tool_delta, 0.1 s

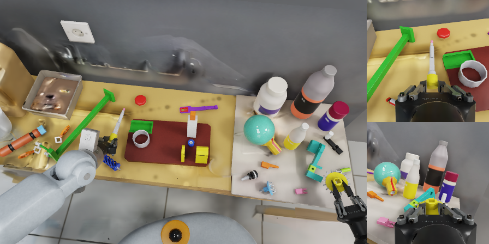R 491 905 251, -13 17 98, 96 -24 17, 26. L -253 944 424, 9 77 63, 97 6 -21, 24. Camera 991, 0 89 46, 100 0 0

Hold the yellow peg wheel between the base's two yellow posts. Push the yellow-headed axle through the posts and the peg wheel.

R526489510502505489474 L503504493497502510476
